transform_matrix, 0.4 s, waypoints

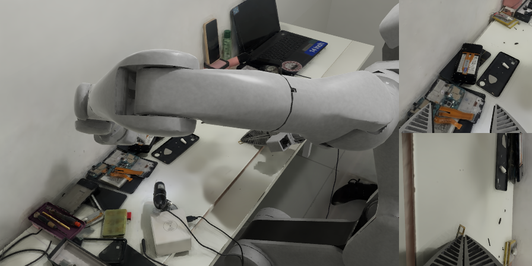R 407 -210 11, 83 1 -56, 56 0 83, 0. L 584 152 178, 34 -54 -77, -85 -52 -1, 79. Camera -79 780 926, 43 -64 -63, -83 -55 -1
right matrix: -0.005 0.559 0.829 0.407 1.000 -0.001 0.007 -0.210 0.004 0.829 -0.559 0.011; gripper: 0.000
left matrix: 0.399 -0.852 0.339 0.584 -0.656 -0.524 -0.544 0.152 0.641 -0.006 -0.768 0.178; gripper: 0.079

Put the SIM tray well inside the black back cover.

right matrix: 0.002 0.565 0.825 0.404 1.000 -0.002 -0.001 -0.213 0.002 0.825 -0.565 0.008
left matrix: 0.392 -0.858 0.333 0.584 -0.660 -0.514 -0.547 0.152 0.640 -0.006 -0.768 0.178; gripper: 0.080
